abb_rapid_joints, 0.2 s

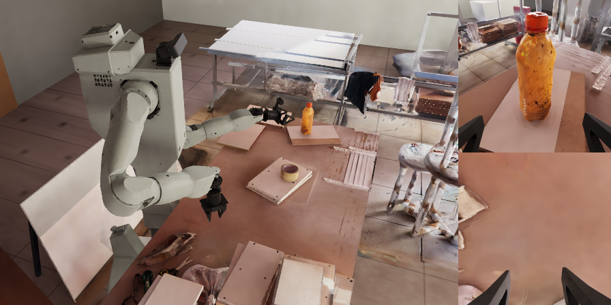R joints -51 -79 87 129 20 -23 65, 331 -287 115, 1 0 -100, 85 52 1, 46. L joints 6 4 26 -91 2 20 0, 640 558 161, 87 44 -21, 45 -89 0, 89. Camera 550 -1527 1307, -10 82 -56, 99 12 0
T_ROB_R: MoveAbsJ [-51.4,-79.2,87.5,128.7,20.0,-23.0,65.4], vmax, fine, tool0;
T_ROB_R: g_MoveTo 45.6;
T_ROB_L: MoveAbsJ [5.7,4.4,25.9,-90.9,1.6,20.1,0.1], vmax, fine, tool0;
T_ROB_L: g_MoveTo 89.3;

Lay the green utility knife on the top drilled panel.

T_ROB_R: MoveAbsJ [-50.0,-86.3,88.6,130.4,19.6,-19.6,61.6], vmax, fine, tool0;
T_ROB_L: g_MoveTo 90.0;
